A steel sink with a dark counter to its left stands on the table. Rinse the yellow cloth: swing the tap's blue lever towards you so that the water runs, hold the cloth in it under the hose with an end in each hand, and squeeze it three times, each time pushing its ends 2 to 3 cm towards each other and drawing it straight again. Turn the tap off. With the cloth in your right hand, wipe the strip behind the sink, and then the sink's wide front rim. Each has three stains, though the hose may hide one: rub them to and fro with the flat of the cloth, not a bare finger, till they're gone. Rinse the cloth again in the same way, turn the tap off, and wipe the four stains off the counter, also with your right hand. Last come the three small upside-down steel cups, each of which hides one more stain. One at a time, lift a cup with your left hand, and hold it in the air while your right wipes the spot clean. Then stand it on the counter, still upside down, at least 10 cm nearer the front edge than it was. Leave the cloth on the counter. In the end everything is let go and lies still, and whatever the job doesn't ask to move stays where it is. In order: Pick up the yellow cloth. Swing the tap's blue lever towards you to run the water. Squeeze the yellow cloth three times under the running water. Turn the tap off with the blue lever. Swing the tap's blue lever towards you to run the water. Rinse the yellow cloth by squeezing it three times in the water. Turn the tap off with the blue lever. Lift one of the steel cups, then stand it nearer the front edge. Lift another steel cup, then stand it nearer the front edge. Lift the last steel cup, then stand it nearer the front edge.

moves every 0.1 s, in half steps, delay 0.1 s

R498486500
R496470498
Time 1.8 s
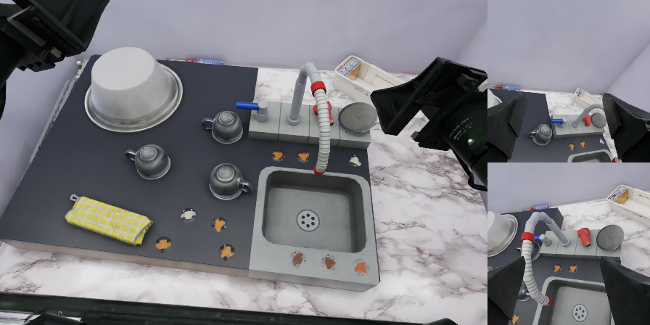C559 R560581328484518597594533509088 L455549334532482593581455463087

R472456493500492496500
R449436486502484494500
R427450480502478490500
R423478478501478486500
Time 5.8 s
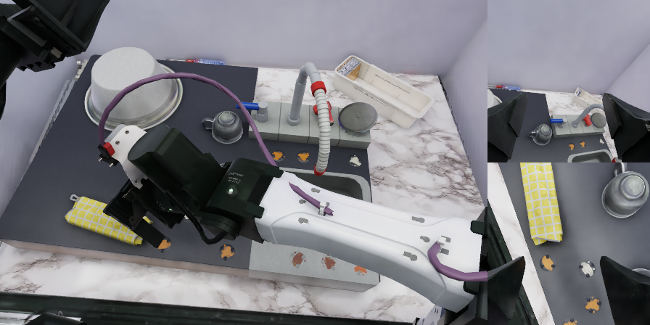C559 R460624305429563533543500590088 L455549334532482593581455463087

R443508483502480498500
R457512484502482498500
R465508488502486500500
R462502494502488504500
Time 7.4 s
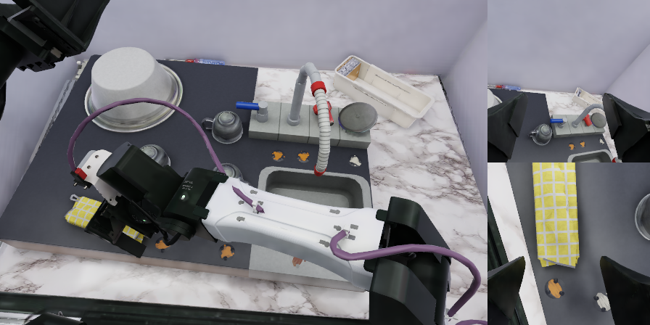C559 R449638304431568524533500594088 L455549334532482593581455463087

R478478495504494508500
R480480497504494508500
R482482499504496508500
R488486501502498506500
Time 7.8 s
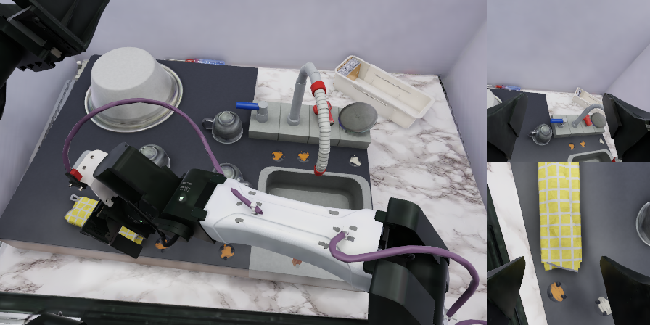C559 R447636303429566523531500595088 L455549334532482593581455463087

R494492502
R498496502
hold
R502504500
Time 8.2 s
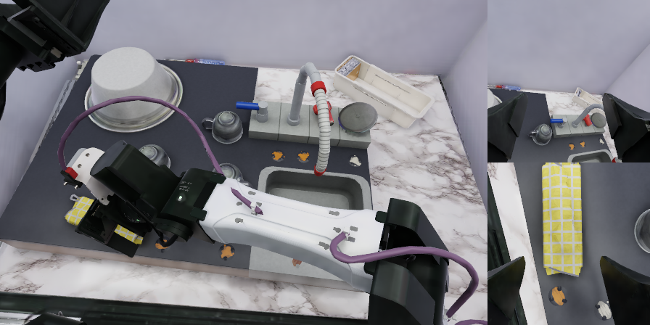C559 R446635303427564524530499595088 L455549334532482593581455463087

R504504502
R504504500
R502502500
R502504500
R504502500
R502502500
R502502500
R502504500
R502502500
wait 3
R500514500
R496524500
R494538500500500498493
R494548498500500498493
R496552498500498498495
R498550496
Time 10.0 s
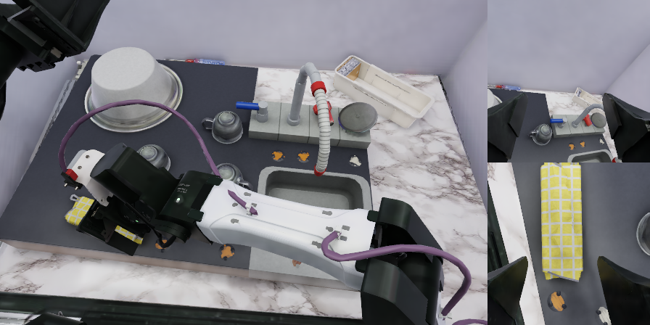C559 R445637303427564524530499595082 L455549334532482593581455463087

R498540496
R498534496
R498534496
R500536496
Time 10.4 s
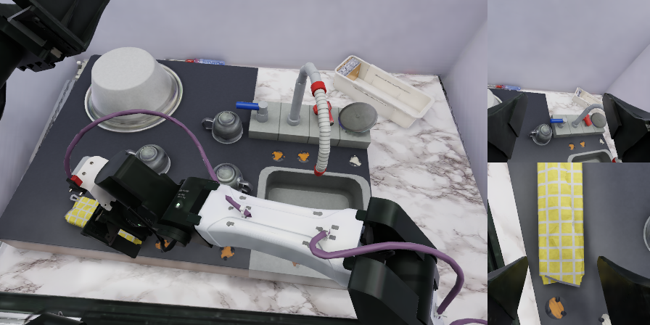C559 R444641304427564524530499595082 L455549334532482593581455463087

R502538494
R504534494
R504526494
R502520494
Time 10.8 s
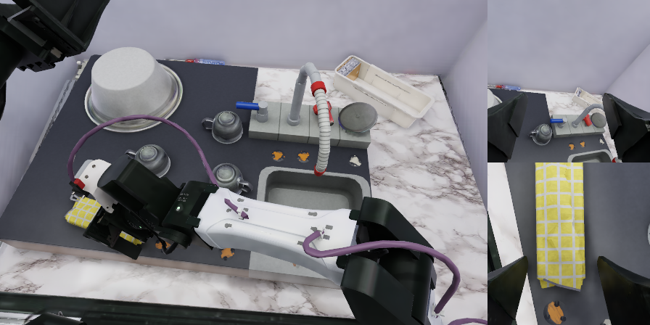C559 R444644304427564524530499595082 L455549334532482593581455463087

R504520494
R504520494
R504518494
R502512496
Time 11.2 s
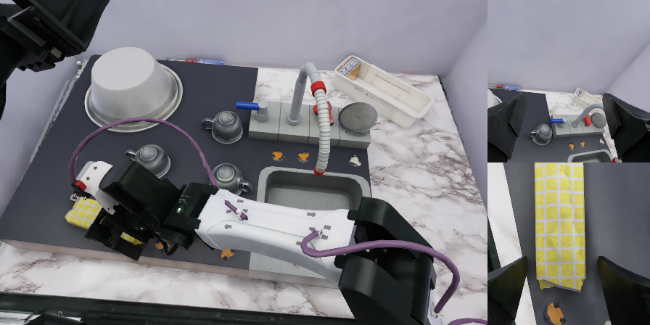C559 R444645304427564524530499595082 L455549334532482593581455463087

R500504498
hold
hold
hold
